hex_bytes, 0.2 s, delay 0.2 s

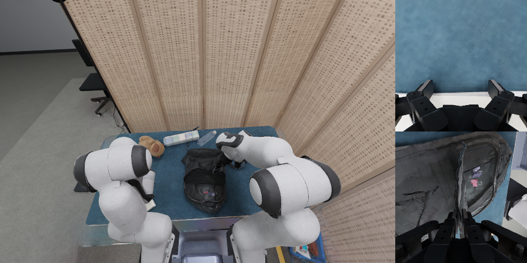R 82 938 456, -52 82 -24, -18 -37 -91, 6. L -359 1077 383, 14 98 10, 57 0 -82, 82. Camera 1091, -3 77 64, 100 3 0

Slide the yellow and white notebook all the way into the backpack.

800800800800800800FFC6BA8437C77D88048A8090
